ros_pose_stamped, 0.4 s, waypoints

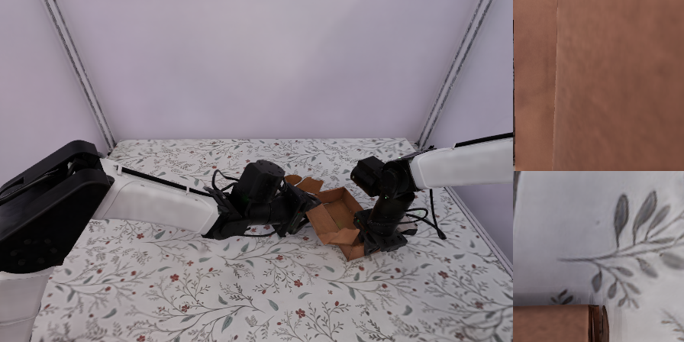R 284 -239 18, -2 8 -100, -95 -32 -1, 7. L 330 -104 111, 42 -79 -44, 22 -38 90, 46. Camera -91 8 578, 77 2 -64, 2 -100 -2
right_pose: {position: {x: 0.2845, y: -0.2391, z: 0.0176}, orientation: {x: -0.812, y: 0.582, z: 0.031, w: 0.027}}
right_gripper: {position: 0.0072}
left_pose: {position: {x: 0.3301, y: -0.1036, z: 0.1108}, orientation: {x: 0.821, y: 0.213, z: 0.125, w: 0.516}}
left_gripper: {position: 0.0456}

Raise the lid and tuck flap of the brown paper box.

right_pose: {position: {x: 0.2846, y: -0.2392, z: 0.0178}, orientation: {x: -0.812, y: 0.582, z: 0.032, w: 0.027}}
right_gripper: {position: 0.0043}
left_pose: {position: {x: 0.3250, y: -0.0914, z: 0.1003}, orientation: {x: 0.829, y: 0.212, z: 0.124, w: 0.503}}
left_gripper: {position: 0.0221}
